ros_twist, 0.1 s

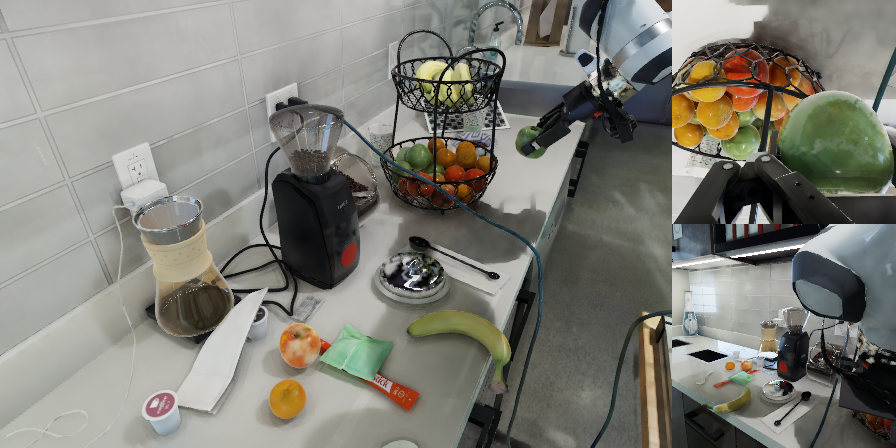R 383 -470 202, 67 4 -75, -9 100 -2, 68. Camera 299 527 585, 43 -73 -53, -87 -48 -5

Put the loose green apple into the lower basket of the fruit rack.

twist: {linear: {x: 0.010, y: -0.115, z: -0.002}, angular: {x: 0.04, y: -0.03, z: -0.01}}
gripper: {position: 0.028}
